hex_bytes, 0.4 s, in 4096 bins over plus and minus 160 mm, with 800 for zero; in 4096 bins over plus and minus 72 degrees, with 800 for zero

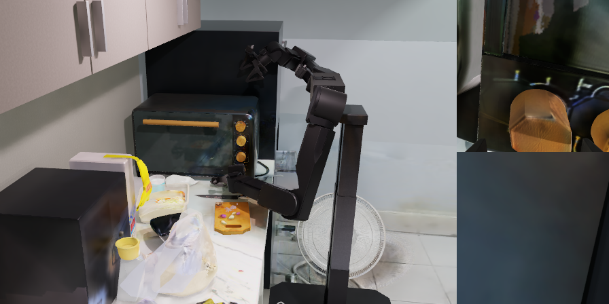R 76 376 2073, -77 63 9, -23 -40 89, 99. L 47 766 1834, 13 14 98, -14 -98 16, 53. Camera 839, 0 34 94, 100 0 0

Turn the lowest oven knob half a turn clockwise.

8008008008008008000208008158A2800800800731
